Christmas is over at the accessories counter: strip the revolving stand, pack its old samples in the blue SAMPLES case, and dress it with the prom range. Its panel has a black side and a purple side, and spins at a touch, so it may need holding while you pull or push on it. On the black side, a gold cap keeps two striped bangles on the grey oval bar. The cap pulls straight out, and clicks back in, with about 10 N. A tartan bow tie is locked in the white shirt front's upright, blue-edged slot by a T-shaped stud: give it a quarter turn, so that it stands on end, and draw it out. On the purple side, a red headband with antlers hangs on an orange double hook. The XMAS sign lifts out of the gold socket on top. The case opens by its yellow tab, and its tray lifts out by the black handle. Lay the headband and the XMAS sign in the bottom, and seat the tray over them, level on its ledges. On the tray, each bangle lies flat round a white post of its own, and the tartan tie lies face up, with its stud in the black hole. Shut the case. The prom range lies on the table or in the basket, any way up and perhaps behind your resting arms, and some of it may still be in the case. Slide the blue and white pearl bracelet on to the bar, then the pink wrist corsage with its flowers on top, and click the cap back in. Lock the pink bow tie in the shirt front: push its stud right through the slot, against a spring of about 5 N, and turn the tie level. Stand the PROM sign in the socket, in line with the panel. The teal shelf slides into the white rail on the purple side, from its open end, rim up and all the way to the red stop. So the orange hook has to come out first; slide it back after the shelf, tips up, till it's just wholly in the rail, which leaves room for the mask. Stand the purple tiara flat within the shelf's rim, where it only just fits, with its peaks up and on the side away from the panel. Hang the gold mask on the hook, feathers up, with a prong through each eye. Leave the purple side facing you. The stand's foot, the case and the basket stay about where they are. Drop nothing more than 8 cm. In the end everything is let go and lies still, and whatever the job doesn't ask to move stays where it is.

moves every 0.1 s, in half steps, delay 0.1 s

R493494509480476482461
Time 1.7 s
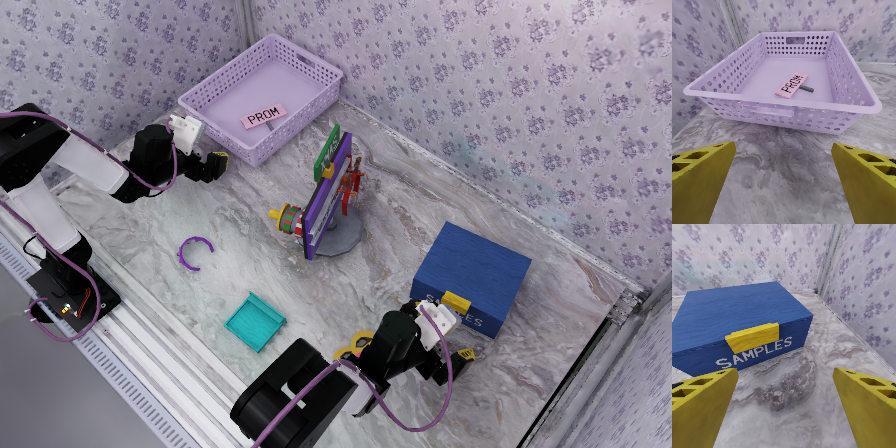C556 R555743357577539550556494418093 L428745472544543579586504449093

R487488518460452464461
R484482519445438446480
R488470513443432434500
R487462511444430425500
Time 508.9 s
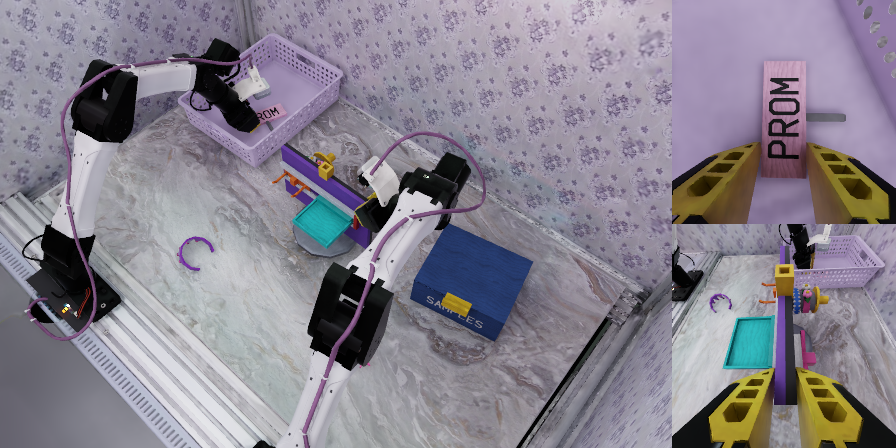C556 R514719411442562552567501574018 L449760507543587523548500412041

L499444496500500500500
L503436503503500497500
L503444503505500496500
L501452504505502496500
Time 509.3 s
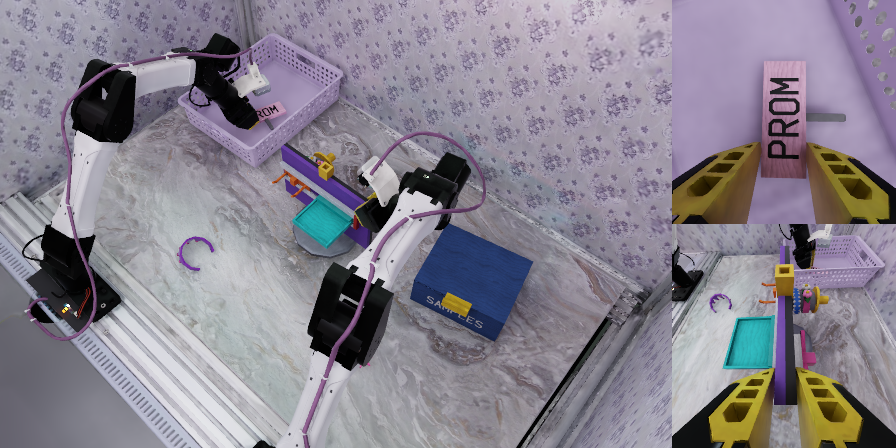C556 R514719411442562552567501574018 L449757507542588521548499412041

L501460502505500496500
L503460501505500496500
L503460503507502495500
L504460505507502495500
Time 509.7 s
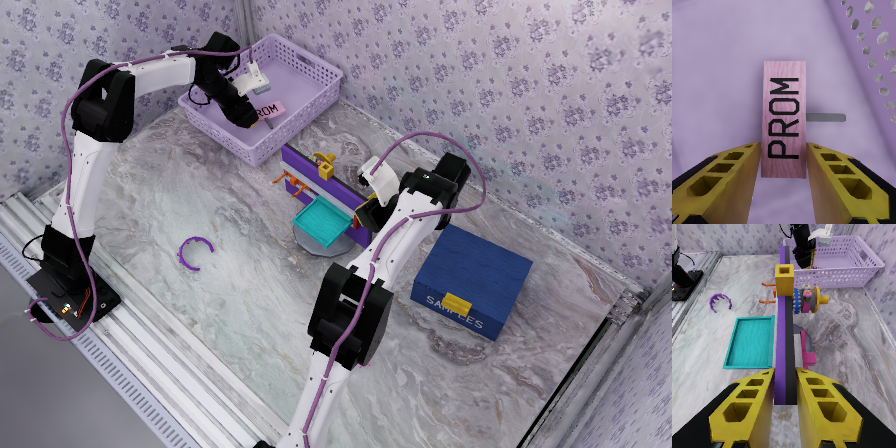C556 R514719411442562552567501574018 L448756507541589521548498412041

L504460505507502495500
L506462504507502495500
L504468505507500495500
L503480503
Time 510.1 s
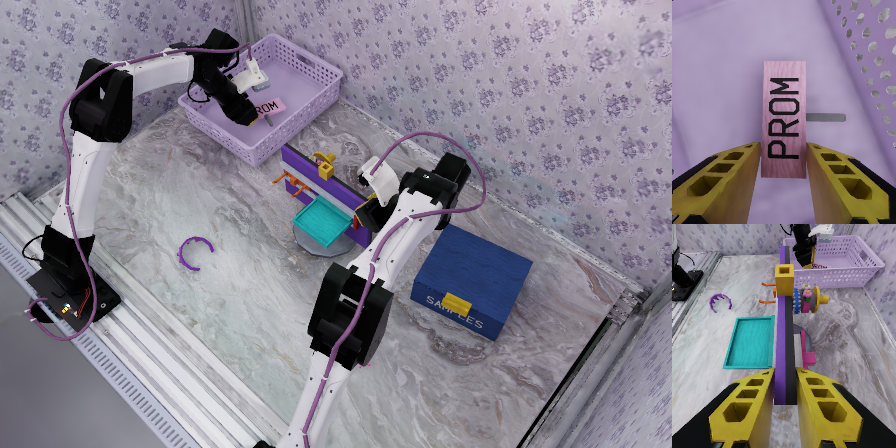C556 R514719411442562552567501574018 L449753507542588522548499412041

L503496501
L502506499
L500510500
L500510500
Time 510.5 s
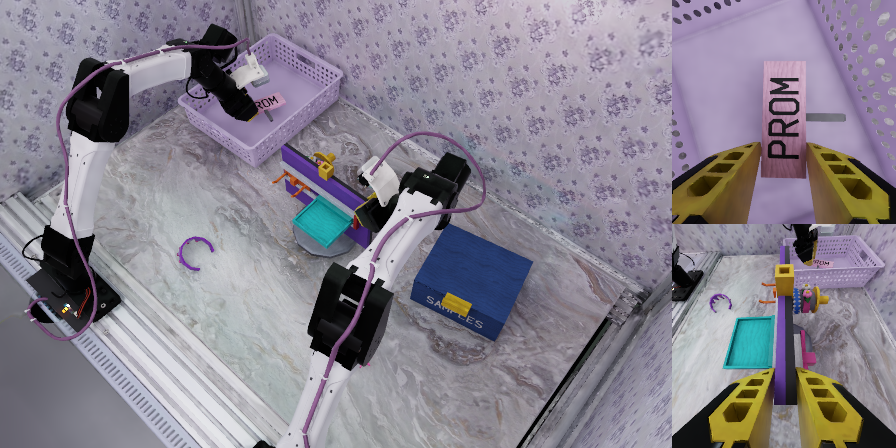C556 R514719411442562552567501574018 L449750507543587524548500412041

L500510500
L500508500
L500508500
L500510500
L500510500
L497510499
L497510497
L499508496
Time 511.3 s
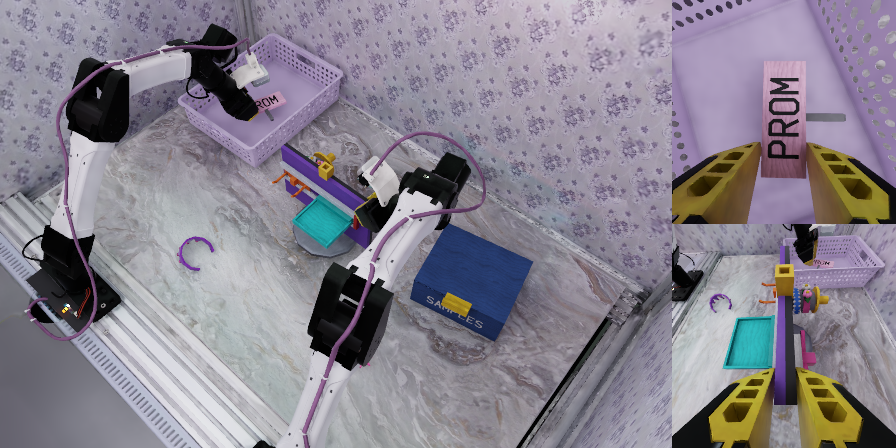C556 R514719411442562552567501574018 L449751508544587524548500412041

L499506498
hold
hold
L509466495519516499500
L517430489538534498500
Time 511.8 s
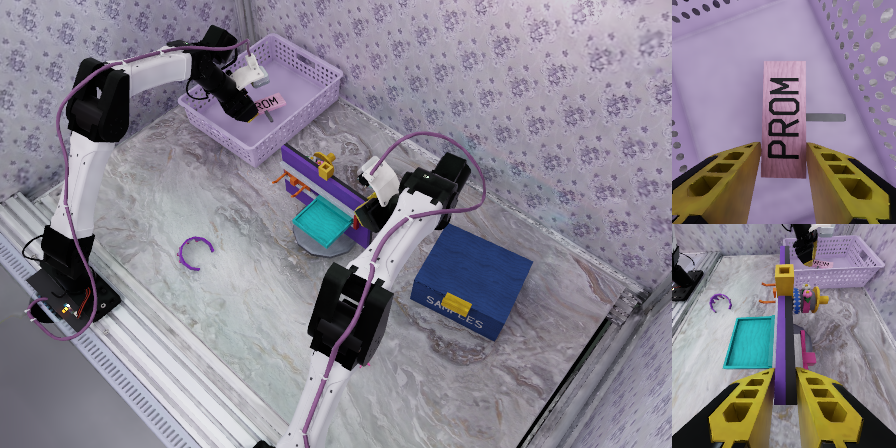C556 R514719411442562552567501574018 L449751507543587524548500412041

L522380468555548498500
L534326455569558495500
L540298448578562492500
L540298448580562491500
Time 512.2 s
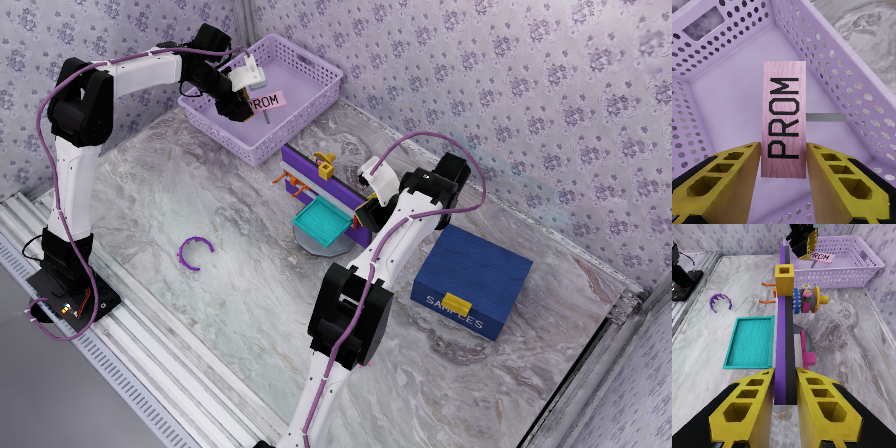C556 R514719411442562552567501574018 L451738500549581530529518406041

L537308452582558490500
L536318454584554491500
L546326442588548490500
L555326430593546486500
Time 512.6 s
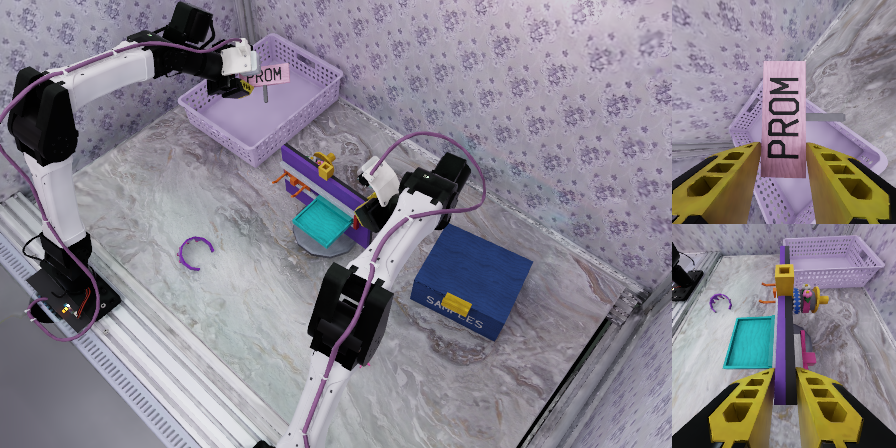C556 R514719411442562552567501574018 L456709492564564543505552415041

L568348403592540482500
L572368391590534478500
L577400381586526478500
L578416380582520475500
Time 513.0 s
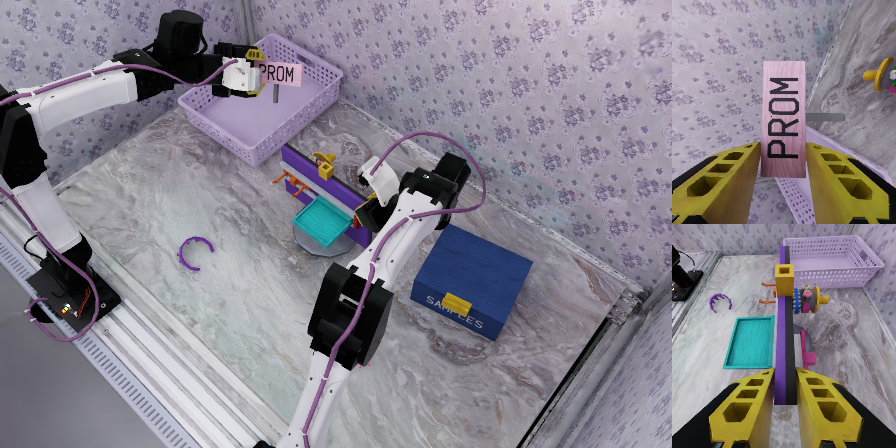C556 R514719411442562552567501574018 L467692472580541543491580441041

L577426381579518472500
L573426382577516471500
L568422391571512467500
L563418395564510465500
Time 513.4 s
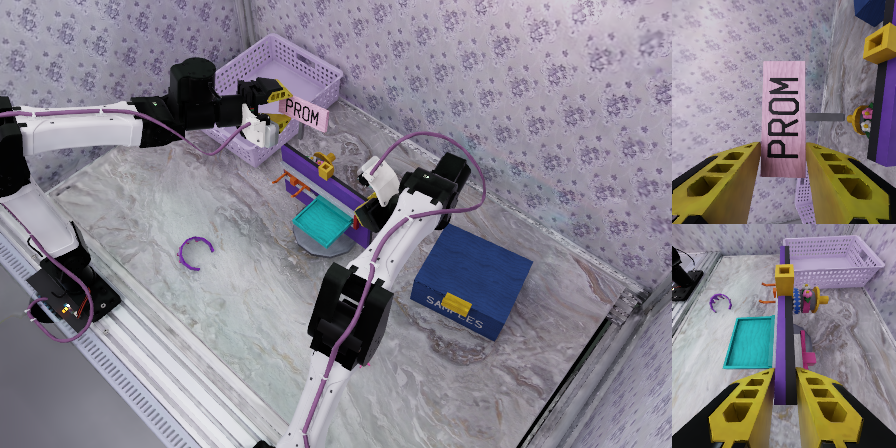C556 R514719411442562552567501574018 L482691447591522535487595472041

L549442421551506470500
L541478444538502477500
L523518483524494489500
L513542506512490498500
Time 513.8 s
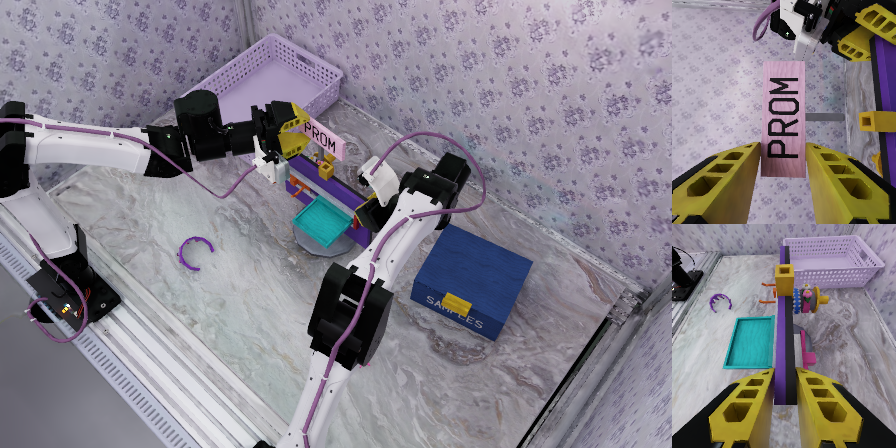C556 R514719411442562552567501574018 L491688429597505526496600495041

L503522520507488497500
L503498518506490493500
L502486516505490492500
L502488516505490492500
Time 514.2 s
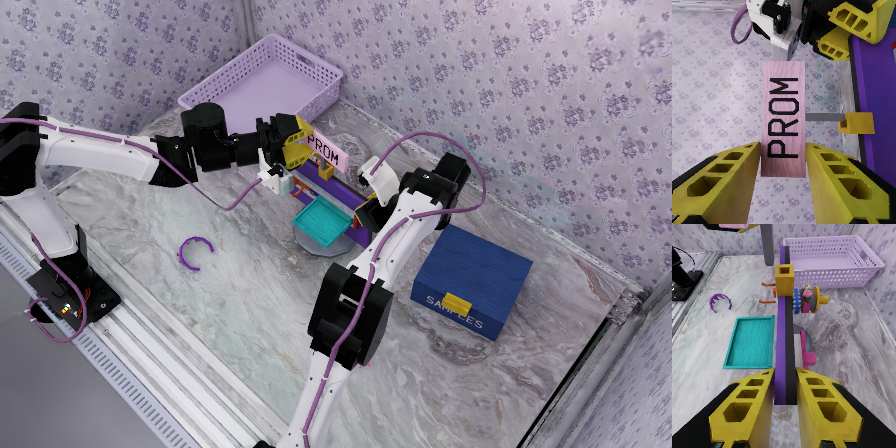C556 R514719411442562552567501574018 L491692429596506526495600497041

L502490516504490494500
L502494516504490494500
L501498515503490497500
L500498511501494497500
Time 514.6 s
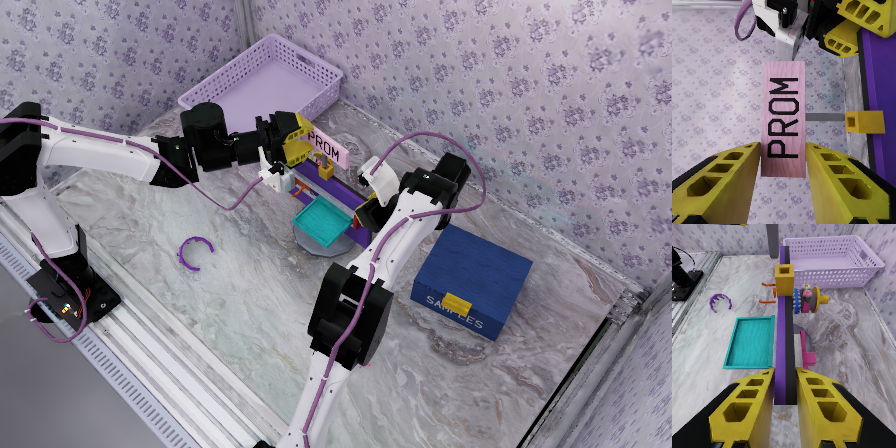C556 R514719411442562552567501574018 L492691431596503529497600498041

L500498504
hold
hold
hold
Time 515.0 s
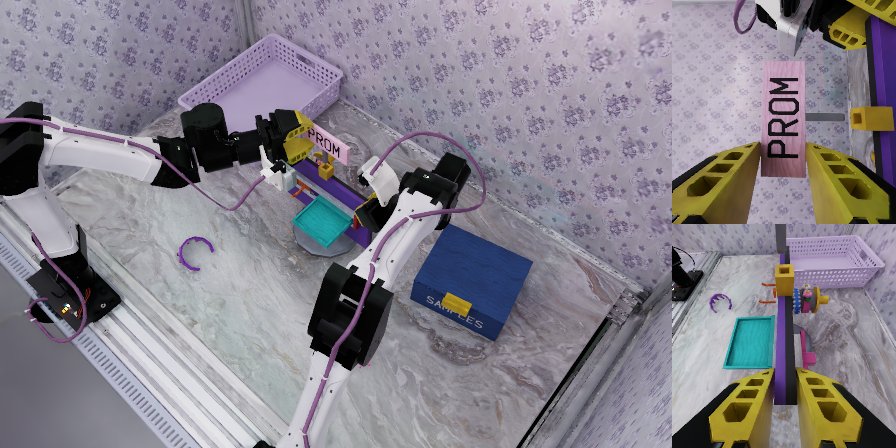C556 R514719411442562552567501574018 L492690431595502531498600498041

hold
L500512500
L499520503
L499520503
L500512500
hold
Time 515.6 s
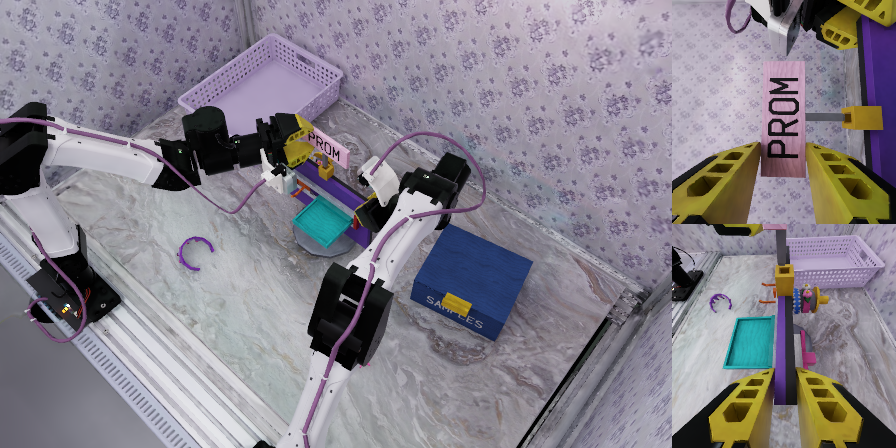C556 R514719411442562552567501574018 L491693431595503531497600498041

L499496498
hold
hold
hold
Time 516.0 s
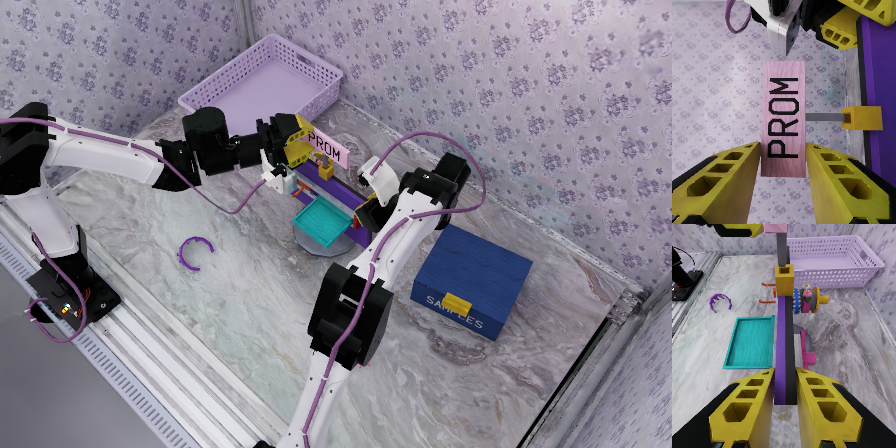C556 R514719411442562552567501574018 L492693431595503531498600498041

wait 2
L500502500
L500504504
L500504504
L501504502
L501504502
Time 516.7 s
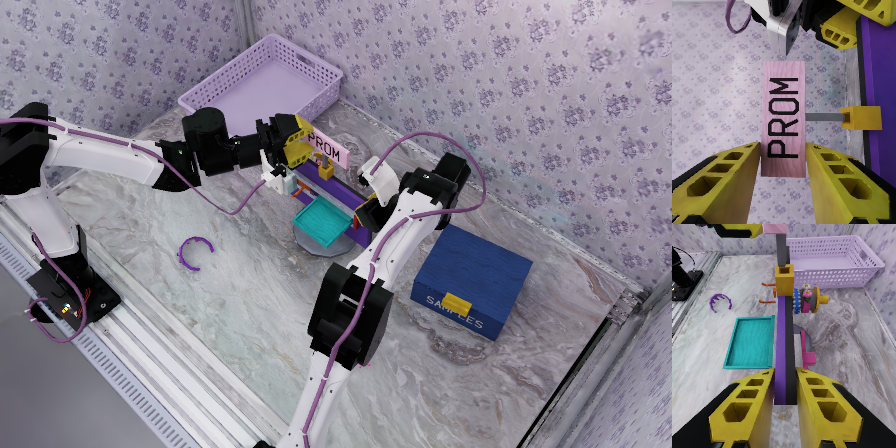C556 R514719411442562552567501574018 L491693431595502531498600498042

L501504504
L501504504
L501504504
L501504502
hold
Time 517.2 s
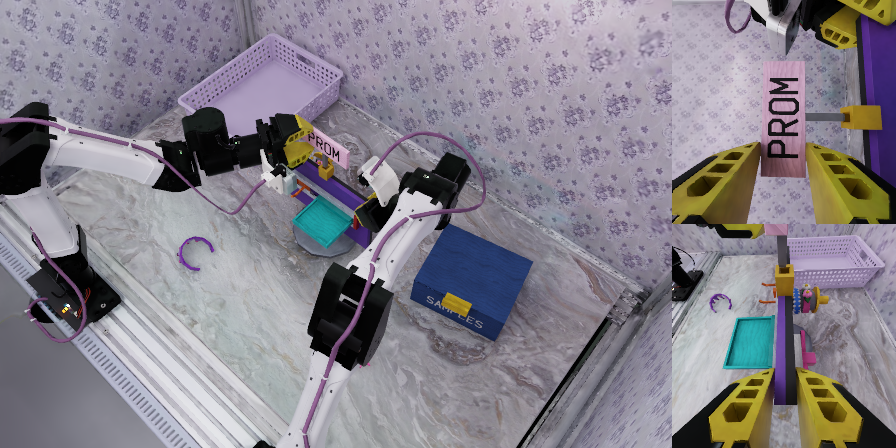C556 R514719411442562552567501574018 L491693432595502531498600498042

hold
hold
L500502500501496497500
L497502499502494495500
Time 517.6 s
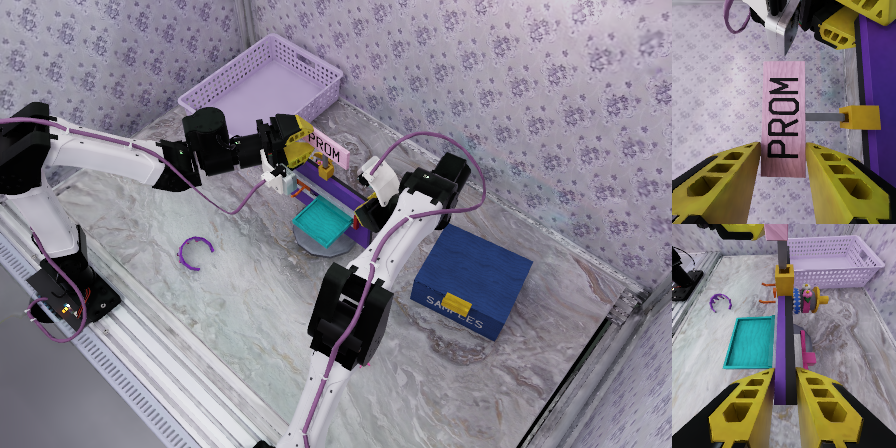C556 R514719411442562552567501574018 L492693432595502530498600498042

L497508499502494495500
L499510498
L500512500
L501516502
